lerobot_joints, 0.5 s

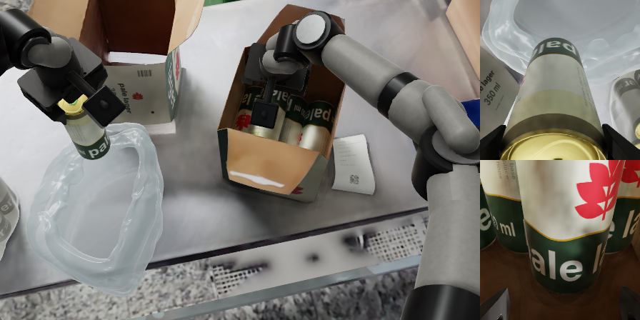R joints -72 26 -69 -59 -37 -31 -61, 576 -159 181, 23 -12 -96, 46 89 0, 66. L joints -96 36 -83 -60 8 -39 -79, 502 180 338, 0 1 -100, -60 80 0, 56. Camera -8 40 1100, 43 -10 -90, -22 -98 0
{"right_j1.pos": -71.8, "right_j2.pos": 25.8, "right_j3.pos": -68.8, "right_j4.pos": -59.5, "right_j5.pos": -37.0, "right_j6.pos": -31.4, "right_j7.pos": -61.3, "right_grip.pos": 73, "left_j1.pos": -95.9, "left_j2.pos": 35.8, "left_j3.pos": -83.5, "left_j4.pos": -59.8, "left_j5.pos": 8.5, "left_j6.pos": -39.3, "left_j7.pos": -79.4, "left_grip.pos": 62}

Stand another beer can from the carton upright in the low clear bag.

{"right_j1.pos": -67.3, "right_j2.pos": 23.1, "right_j3.pos": -69.1, "right_j4.pos": -56.8, "right_j5.pos": -41.5, "right_j6.pos": -29.3, "right_j7.pos": -58.0, "right_grip.pos": 73, "left_j1.pos": -90.3, "left_j2.pos": 34.3, "left_j3.pos": -87.4, "left_j4.pos": -61.2, "left_j5.pos": 1.7, "left_j6.pos": -36.1, "left_j7.pos": -69.4, "left_grip.pos": 50}
